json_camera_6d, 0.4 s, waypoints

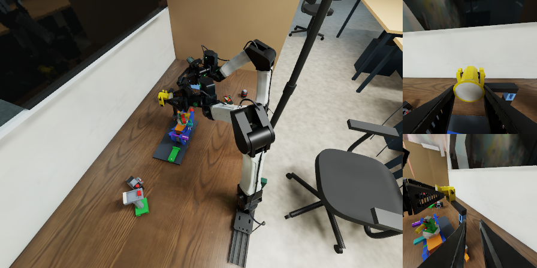R -103 -281 897, -84 43 -34, -54 -71 44, 23. L -139 -164 790, -97 -14 22, 25 -72 64, 46. Camera 782, 0 -62 -79
{"right": {"position": [-0.103, -0.281, 0.897], "rotation": [0.051, -0.553, -0.831, -0.541, -0.715, 0.442], "gripper": 0.023}, "left": {"position": [-0.139, -0.164, 0.790], "rotation": [-0.074, -0.678, -0.732, 0.251, -0.723, 0.644], "gripper": 0.046}}

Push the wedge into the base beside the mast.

{"right": {"position": [-0.103, -0.281, 0.896], "rotation": [0.044, -0.561, -0.827, -0.537, -0.711, 0.454], "gripper": 0.023}, "left": {"position": [-0.144, -0.153, 0.809], "rotation": [-0.138, -0.662, -0.737, 0.277, -0.740, 0.613], "gripper": 0.043}}
